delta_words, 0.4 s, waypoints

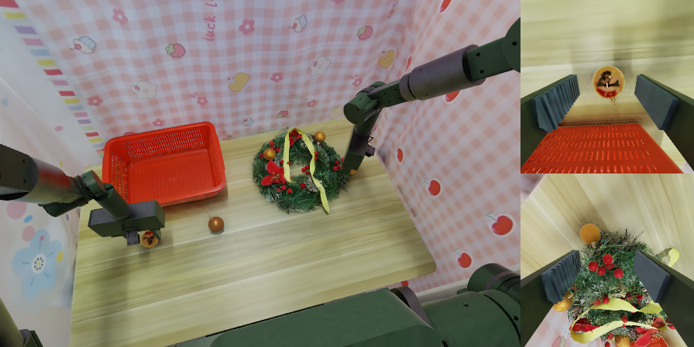R 272 726 467, 4 100 1, -36 2 -93, 64. L -321 765 245, 1 100 -6, -99 0 -17, 64. Camera 828, 0 86 51, 100 0 0

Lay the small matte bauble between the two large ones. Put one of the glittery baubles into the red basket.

R right 38 down 15 away 21 tipnear 1 cw 5 tipleft 2 close 1 L right 0 tipaway 0 close 2
